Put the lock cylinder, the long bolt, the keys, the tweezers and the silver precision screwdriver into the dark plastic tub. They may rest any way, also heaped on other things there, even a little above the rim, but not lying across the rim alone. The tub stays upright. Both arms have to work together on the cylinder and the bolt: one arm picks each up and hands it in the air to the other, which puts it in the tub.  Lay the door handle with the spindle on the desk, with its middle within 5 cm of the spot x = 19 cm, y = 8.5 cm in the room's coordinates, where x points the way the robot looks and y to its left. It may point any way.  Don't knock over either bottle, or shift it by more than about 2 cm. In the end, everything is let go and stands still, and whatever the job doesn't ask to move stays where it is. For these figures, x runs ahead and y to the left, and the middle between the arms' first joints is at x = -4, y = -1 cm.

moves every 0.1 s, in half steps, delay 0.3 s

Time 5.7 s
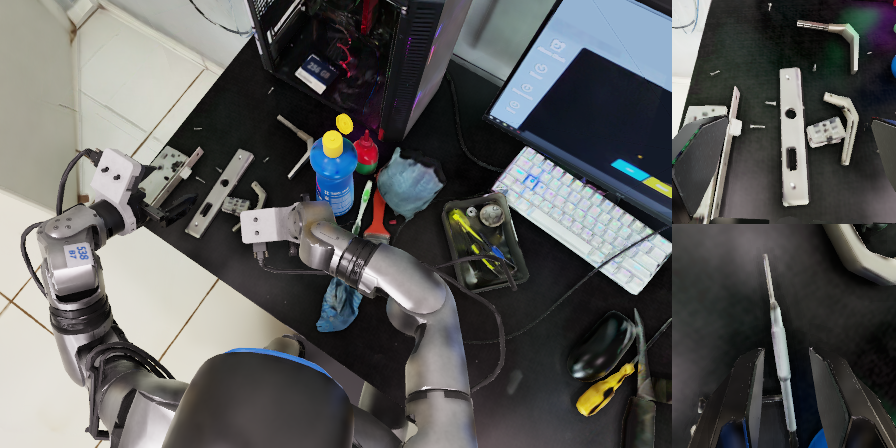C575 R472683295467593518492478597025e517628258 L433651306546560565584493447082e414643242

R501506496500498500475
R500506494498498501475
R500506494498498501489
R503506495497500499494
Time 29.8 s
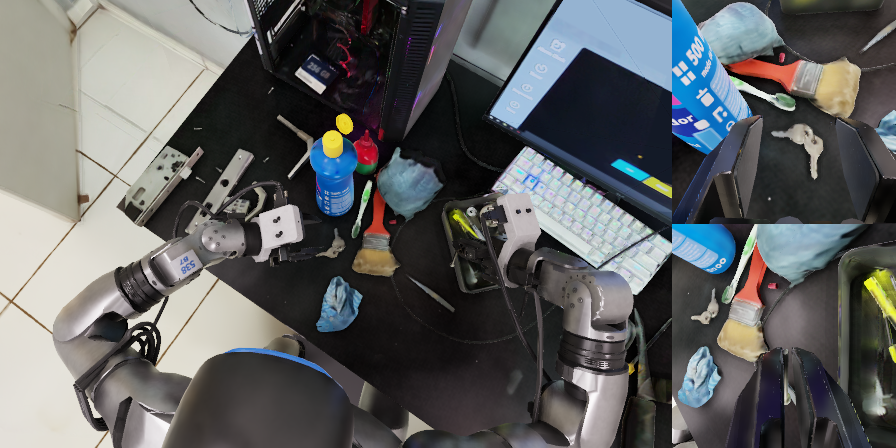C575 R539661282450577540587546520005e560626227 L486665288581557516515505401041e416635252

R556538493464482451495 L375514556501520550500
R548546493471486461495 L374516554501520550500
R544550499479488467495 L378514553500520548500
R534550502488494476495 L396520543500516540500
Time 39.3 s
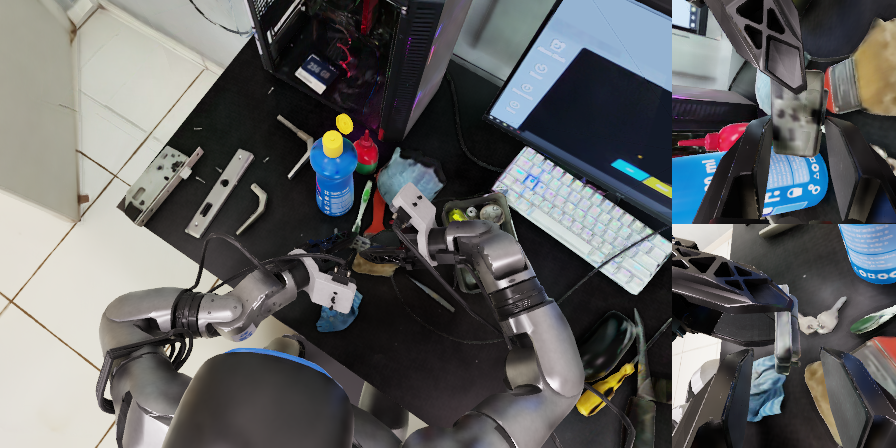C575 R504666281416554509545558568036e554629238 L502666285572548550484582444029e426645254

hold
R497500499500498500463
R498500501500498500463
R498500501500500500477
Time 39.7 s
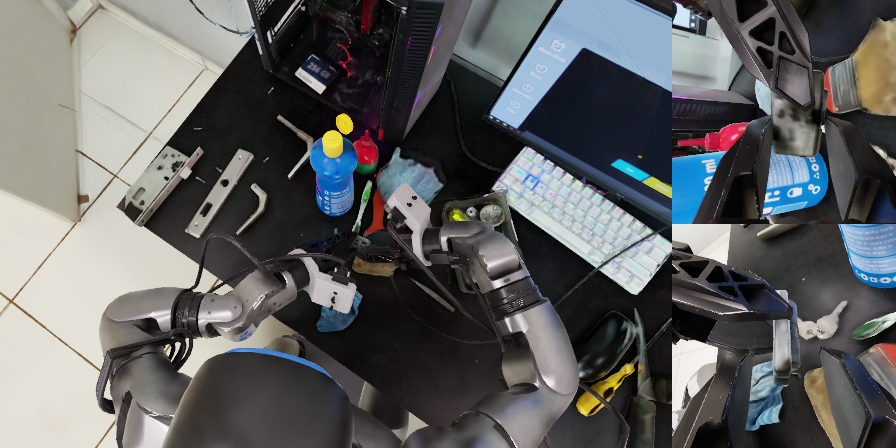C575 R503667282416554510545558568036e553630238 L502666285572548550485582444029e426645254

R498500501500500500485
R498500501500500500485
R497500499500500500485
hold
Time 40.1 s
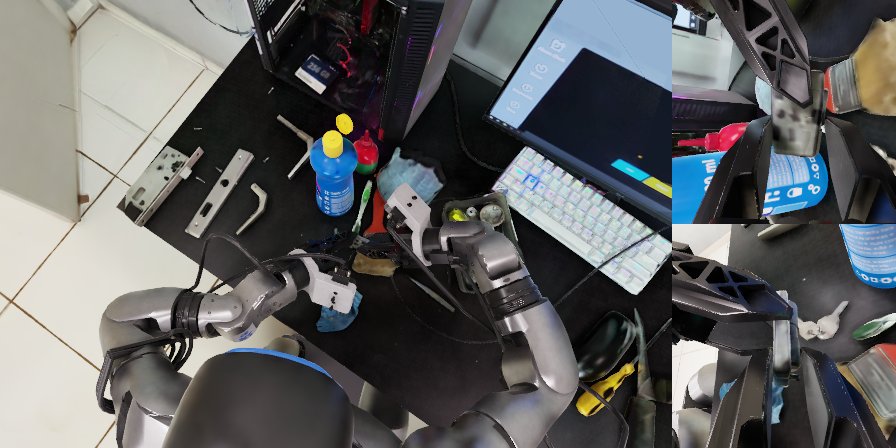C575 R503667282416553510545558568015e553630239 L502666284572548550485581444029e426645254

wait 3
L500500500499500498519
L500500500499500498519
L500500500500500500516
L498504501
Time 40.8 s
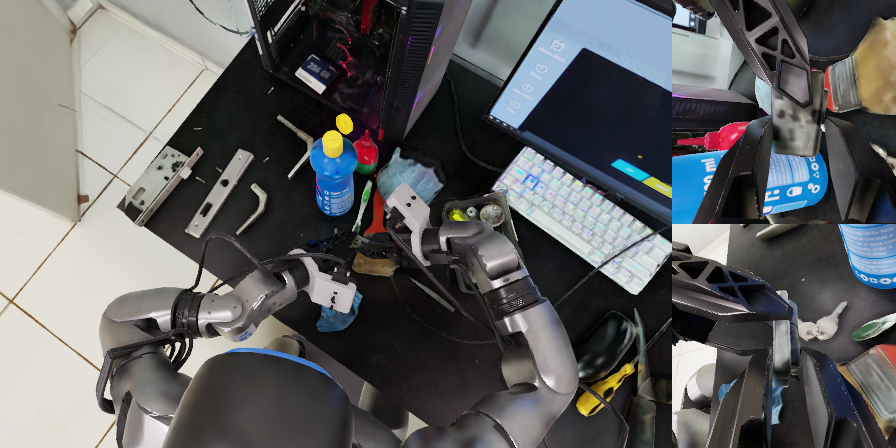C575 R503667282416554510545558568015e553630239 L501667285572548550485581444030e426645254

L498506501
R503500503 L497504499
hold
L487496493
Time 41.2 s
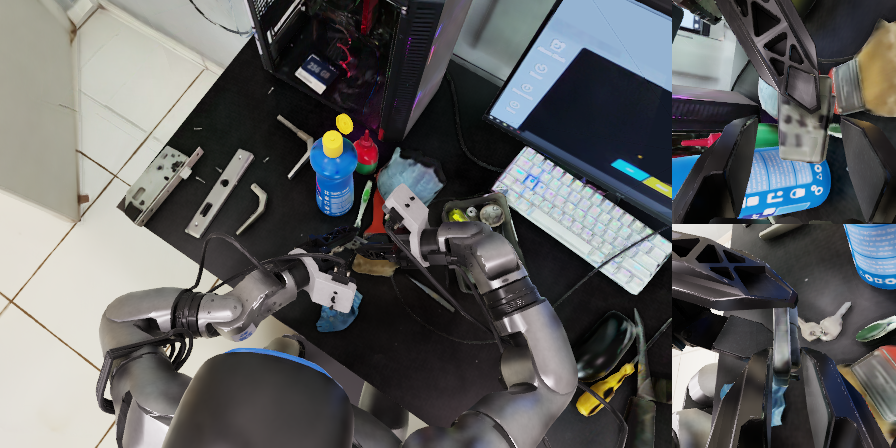C575 R502667281416553509545558568015e553630239 L502666285573547550485582445047e425645254

L477488486
R515494500 L462478485496494495476
R527486498503500497490 L450470488492490488476
R549490502511510488490 L445474513487480477486
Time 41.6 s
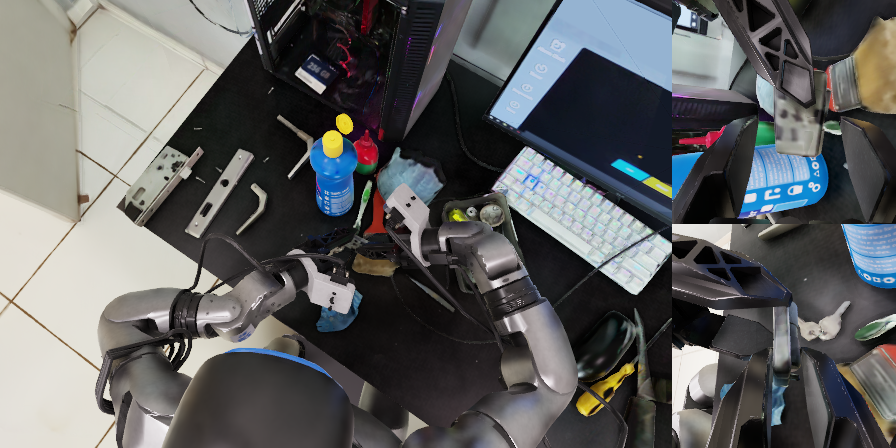C575 R502667282416553510545559567015e553630238 L500666284572548550484581444047e424645253

R560494504519516479490 L448478535484474467500
R577500505526526471490 L448484556477466461500
R589498510534530466490 L440490569473460460500
R593496511539532465490 L444492576468458460500
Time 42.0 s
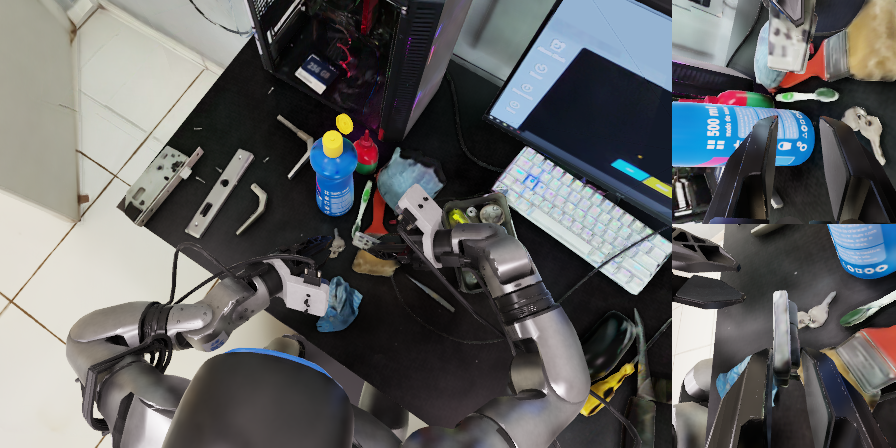C575 R509666281419557514550555567015e556628235 L491664283571547553495577437023e417642247

R593494515541532464490 L447496577467456462500
R596492518541534462490 L456502579463456463500e523532499
R599488521542534462490 L457510578458456467500e531532511
R598492518540532460490 L464518578453458471500
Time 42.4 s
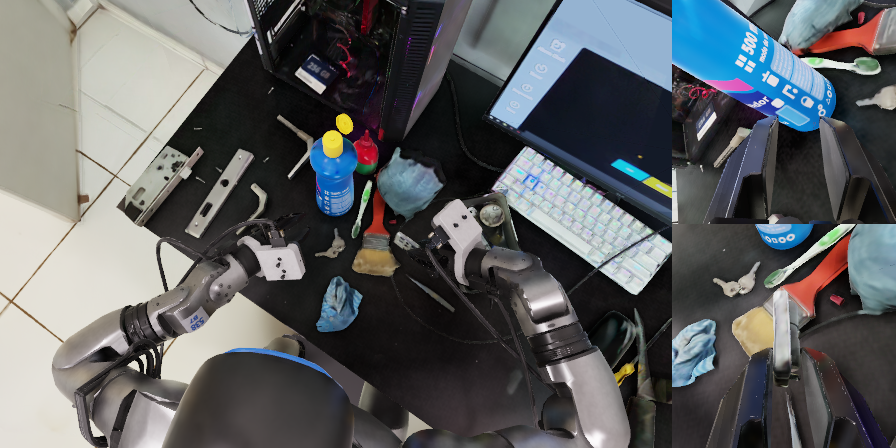C575 R525668281437568538571531563015e561624224 L481664294567542561527563427023e414642242

R594490519540530460490 L468524579450458474500
R579498519534526466490 L475532575449460476500
R570510516528522470490e494524475 L482534569449462478500
R548528512519514479490e491540486 L488540556457470482500
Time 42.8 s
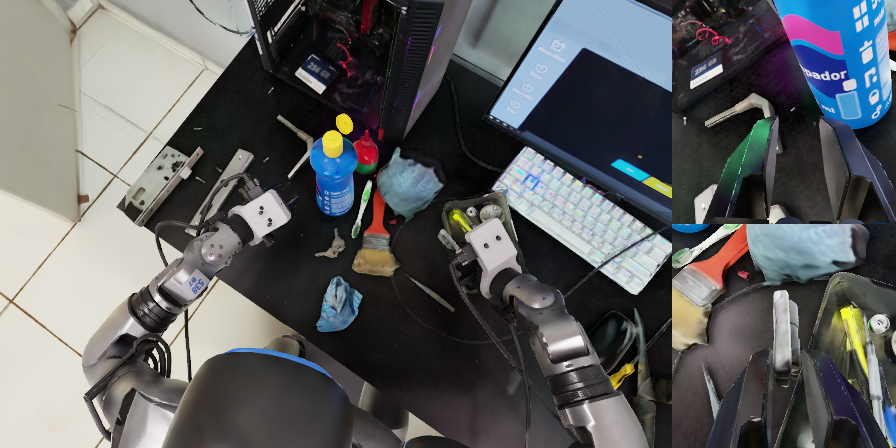C575 R540669282460569560585505552015e563621214 L477665306561544566553540425023e419647243

R536544508512508486490 L492544547464476486500
R525538505507504489490 L495540531479486492500
R516532499501502491490 L500530519489492497500
R510516499502500493490 L501514510
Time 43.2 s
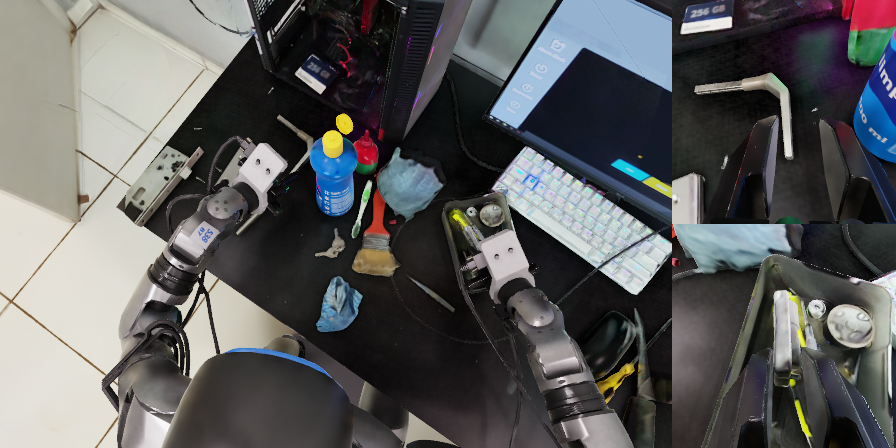C575 R550673284479563575591485539015e562625209 L475670320553556564574508433023e429649253

R506508500 L502500508
R506502498501500496514 L502494506
R503502497499500496514 L501492504
R503502497499500496511 L501492504
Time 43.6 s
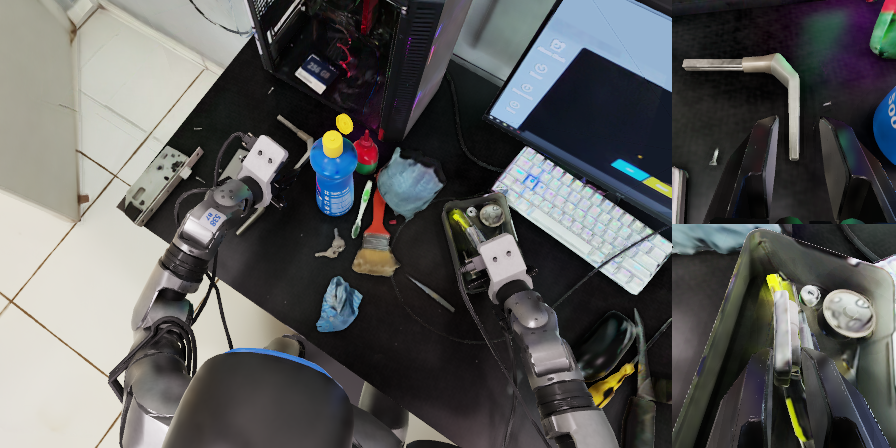C575 R552677285481562576591482537015e561629209 L475676322550560562577501436023e432649255

R506504498 L501494504
R507504496 L501494502
R505504496 L501498502
R505504496
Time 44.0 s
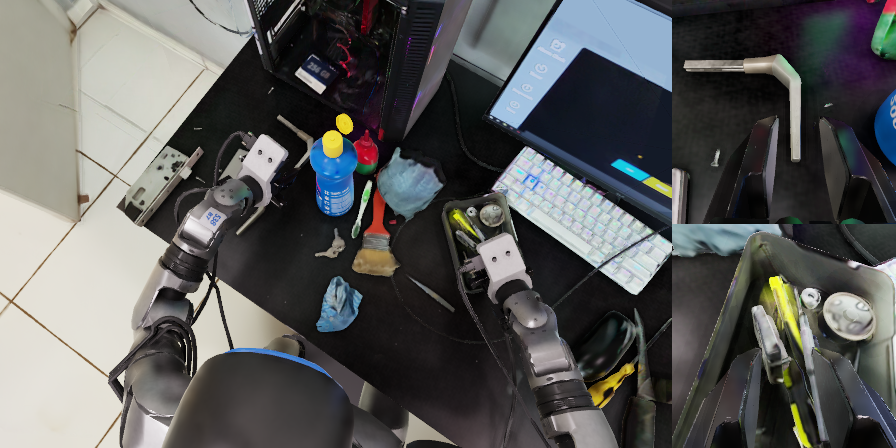C575 R552677285481562577591481537027e561629209 L475676323551560562577501436023e432649255

R503502497
R501502497
hold
hold
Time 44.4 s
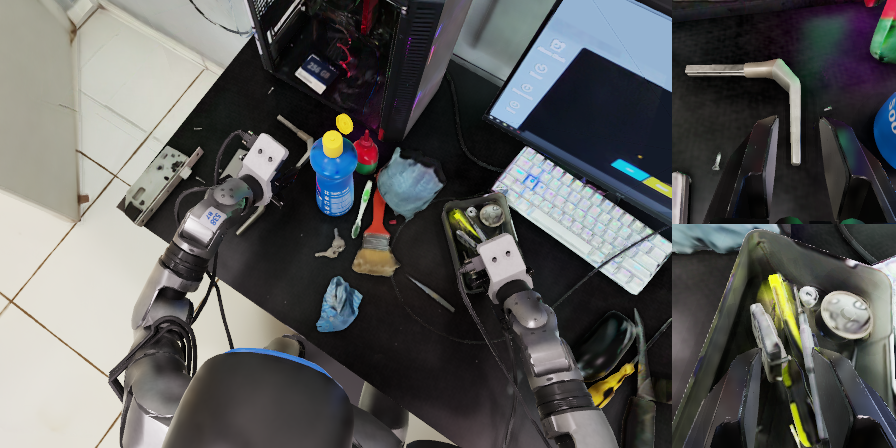C575 R553677285482562576591480537027e561629209 L475675323551559563577502436023e432649256

hold
R499492498 L507514510
R501482497 L515526521
R501466496 L516534524
R499456496 L516534518
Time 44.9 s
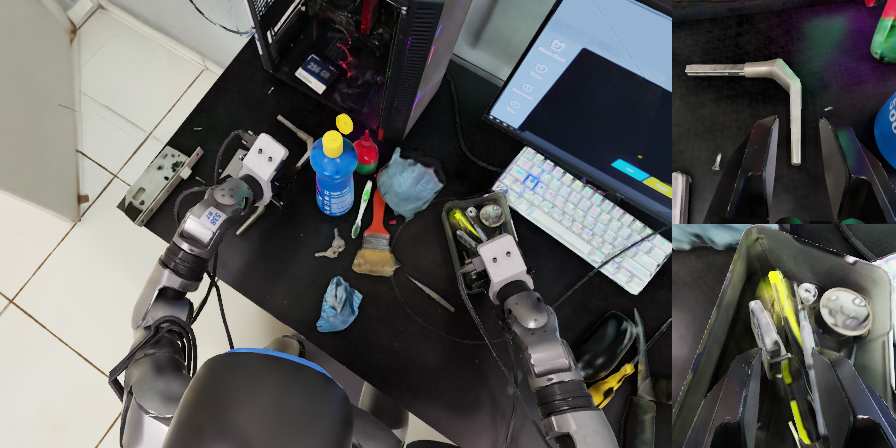C575 R553678284482562576591480537027e561628209 L475675323551559563577502436023e433649256

R497456497 L512530513498500501500
R494466502 L508520506
R496474501 L506514505
R498476501 L507510502
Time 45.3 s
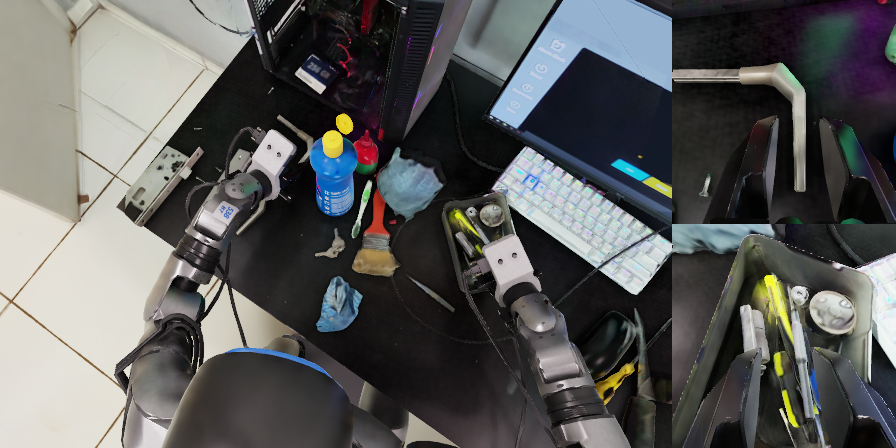C575 R554673283483563576590479538027e562625208 L478680327550559563577502437023e436649258

R499476498 L508510504
R498476501 L507510502
R498480501 L507508502
R498480501 L509508501
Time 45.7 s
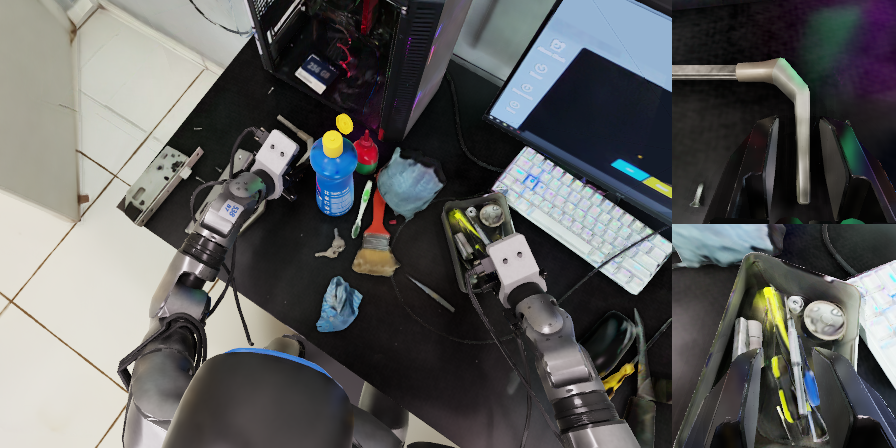C575 R554669282483563576590479538027e563621207 L478683328550560563578502437023e438649259

R499480498 L509508501
R498486501 L508504500
R499490503 L506502498
R499494504 L506500498500500500477
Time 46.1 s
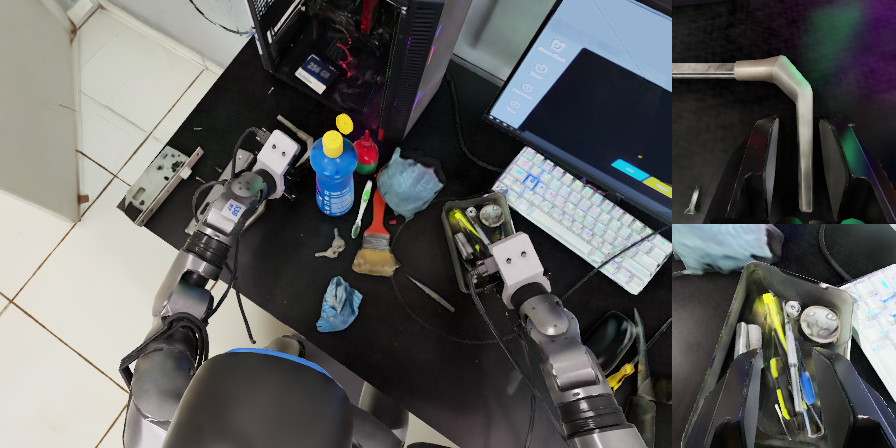C575 R554666282483563576590479538027e563619206 L478684329550560563578502437023e439649259

R499494504 L506500498500500500477
R499496503 L506500498500500500490
R499496503 L506500498500502500492
R499496503 L504500499500502500492
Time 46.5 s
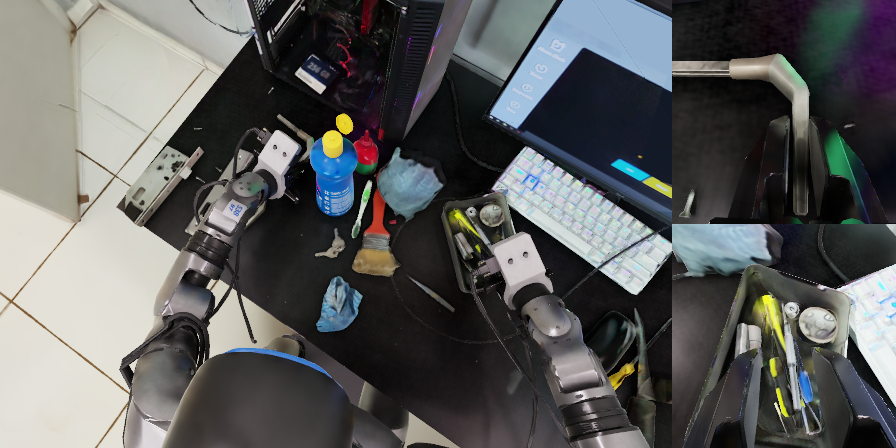C575 R554665282483563576590479538027e563617206 L479685329550560563578501437009e440649259

L502500499500500500492
hold
hold
hold
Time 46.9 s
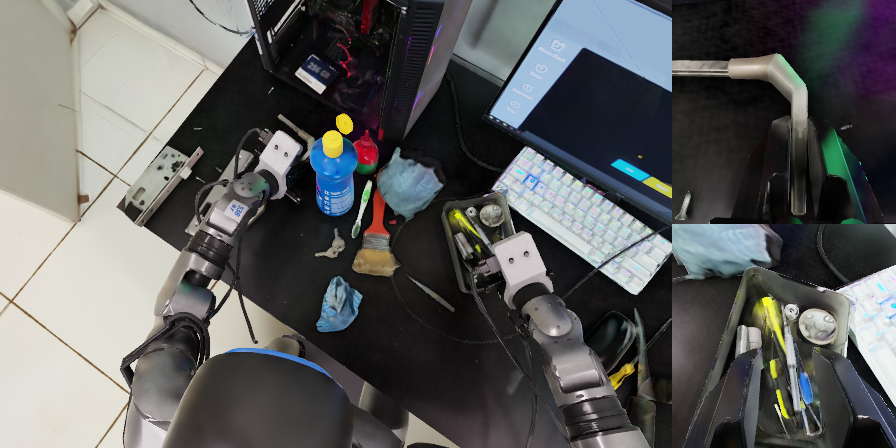C575 R554664282483563576590480538027e563617206 L479685329550560563577502437009e440649259

hold
R499502496500498500495 L495486491
R496502493498496501495 L489474485
R490506480494492502500 L480452469499502498492
R487508471490486501500 L474434456501504497492
R479512458487480504500 L479444433501516497492
R474512451485476505500 L489464418501524497492
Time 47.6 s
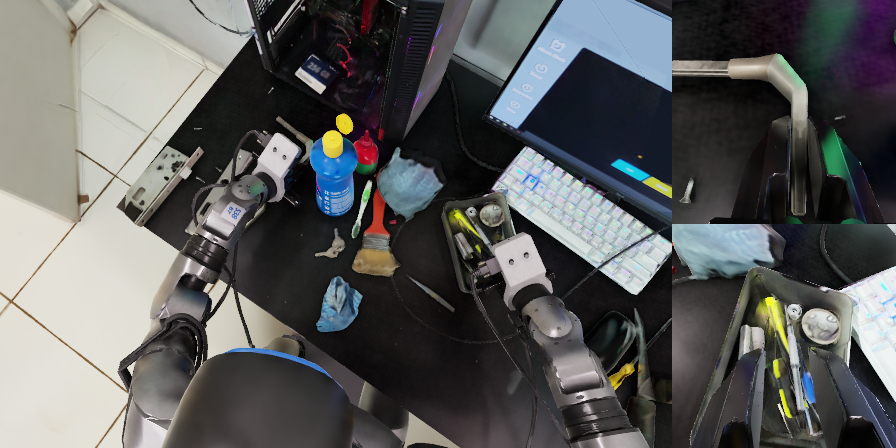C575 R553665281481563575590481539023e563617206 L478683326549561562577502437009e437649257

R470514444485472505500 L493482397501534497492
R467514441483472505500 L495490382501542496492
R469514447485472505500 L495490378503546495492
R472512450487472504500 L500484380506548494492
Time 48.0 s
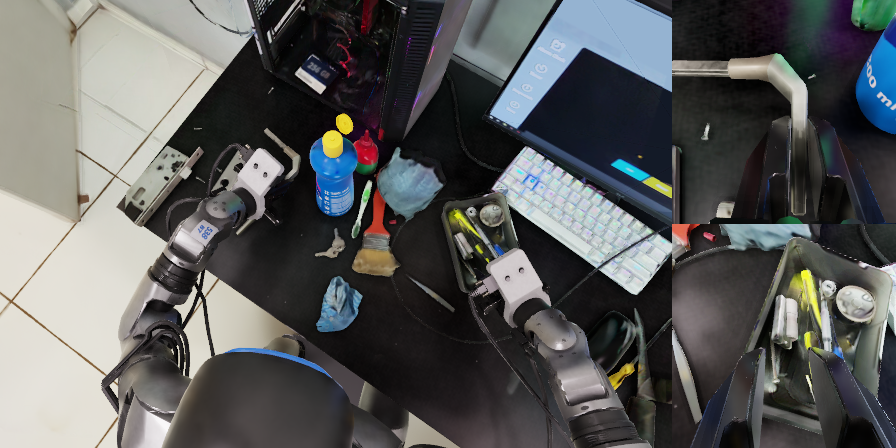C575 R550667273472569566586487550023e563613204 L473677314554562557571502430009e426649250

R476518457489476504500 L498486385505544494492
R480522462488480502500 L496484394507542496492
R483528474490486501500 L496492413507534496492
R488534476492490500500 L494500428508530498492e484482448
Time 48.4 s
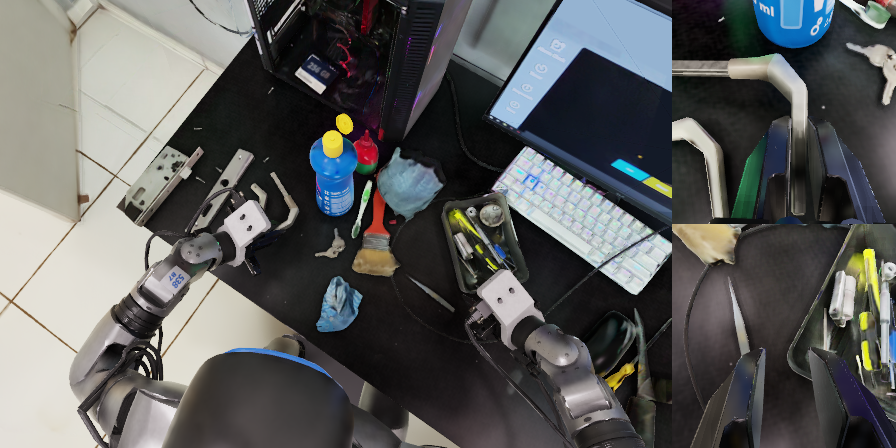C575 R545669264461573556578495562023e563609202 L470678294566563542554500416009e416646239

R495532483492496500500 L496520455506520498492e497502463
R500528485493498498500 L494538473504512499492
R501518489495500497500 L494540487
R501514489 L493538490
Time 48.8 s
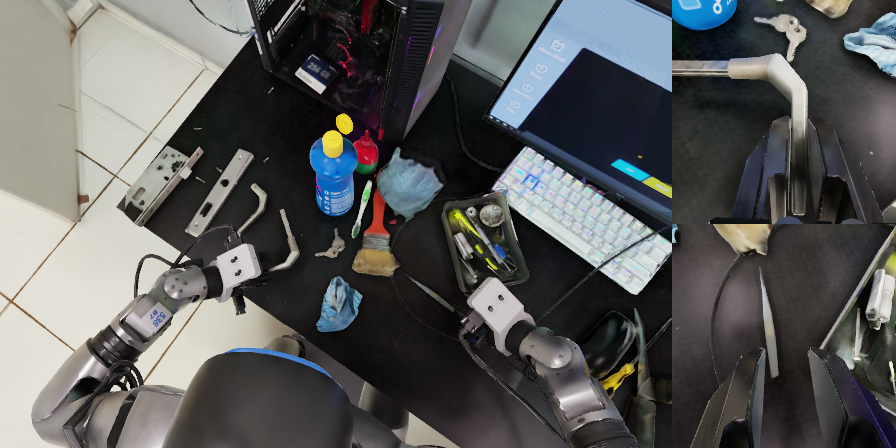C575 R542672261454574549572499570023e563611202 L470678275575560526533500405009e410641227

R501510491 L496522493
R501508491 L496512493
R500508492 L496506493498500501516
R500508492 L494506495498500501516
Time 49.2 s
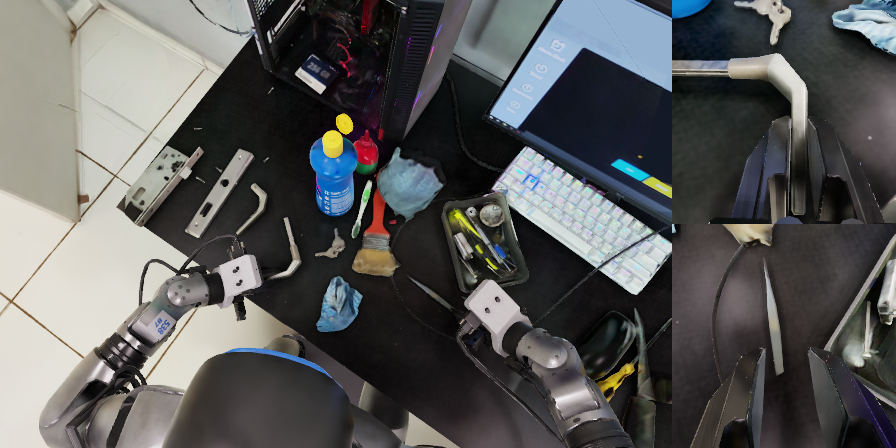C575 R541674260454574548571499570023e563612202 L470683273577559525529502404009e411643225

R500506494 L494506494498500501513
R501504496 L494508494
R501502496 L496506495
R499502498 L497504499
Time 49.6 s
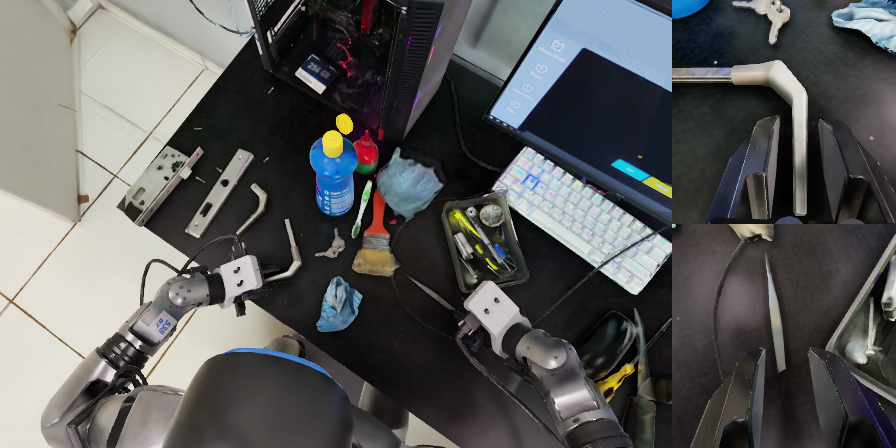C575 R542675259454575547571500570023e563612202 L470684273577559524528503404023e411643225

L497502499
hold
hold
hold
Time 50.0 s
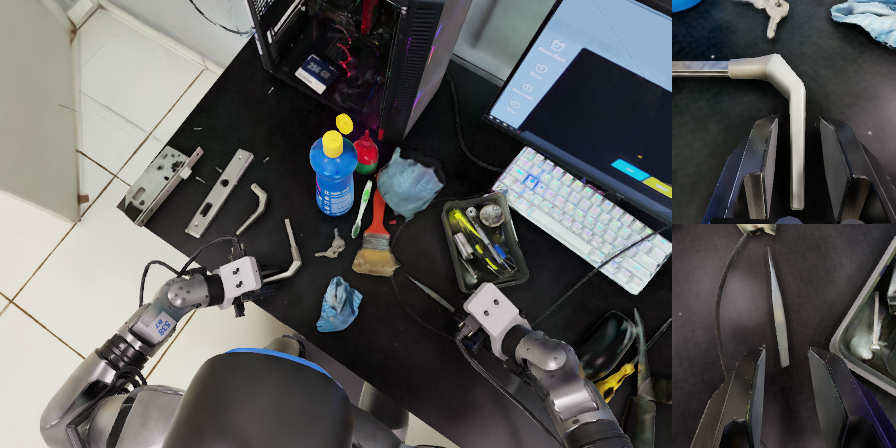C575 R542675259454576546571500570023e563613202 L469684273577559524529502404024e411643225

hold
R492516507 L497492499
R485532511500498500500 L496482499
R485542511 L495466497
R492544500494498495500 L497456499
R495538497495498497500 L497456499
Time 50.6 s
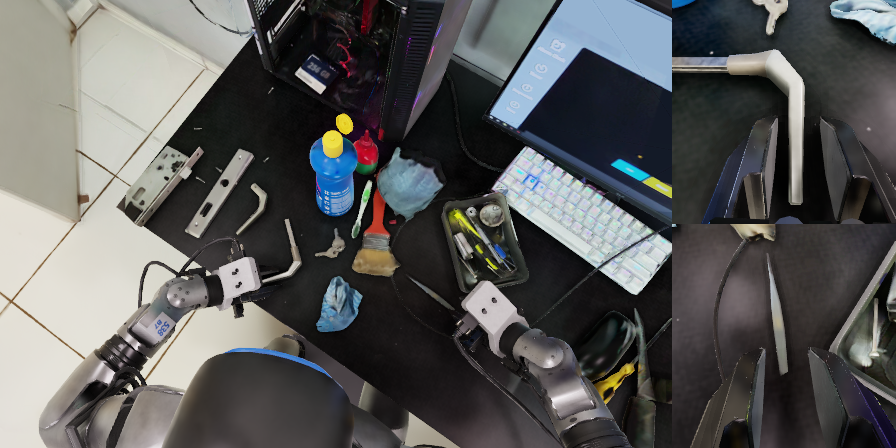C575 R540676260453574548571500570023e563615202 L469684273576560524529502404024e411642224

R499524496 L500468500
R501518497 L499474498
R500514500 L500476500
R499512503 L499478498
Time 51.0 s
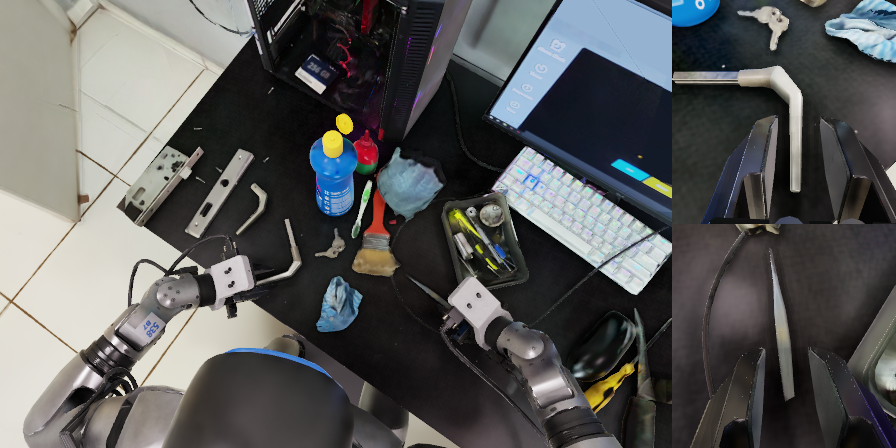C575 R538682262453575547570500571023e562622203 L468678272576560524529502404024e409639224

R499510503 L500478500
R500510500 L497480499
R498508501 L497482499
R498508501 L497482499
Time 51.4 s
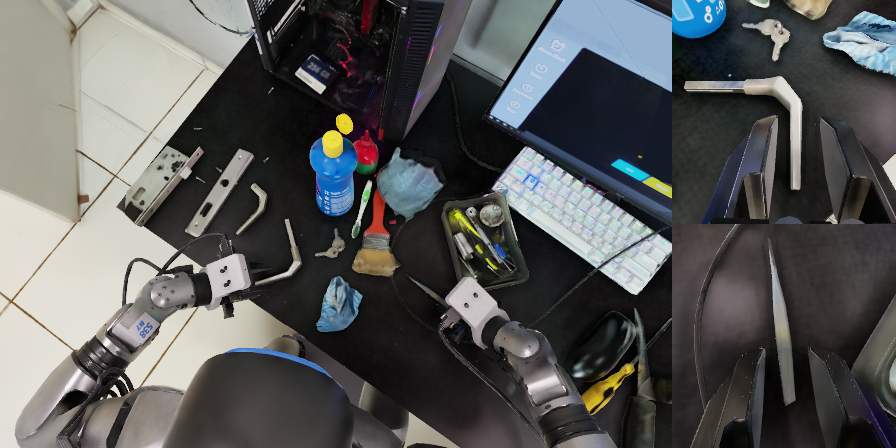C575 R538685262453575546570500571023e562624204 L467675272577560524529502404024e408637224

R500506500 L500488500
R502504499 L500492500
R501502497497500499476
R501502497497500499476
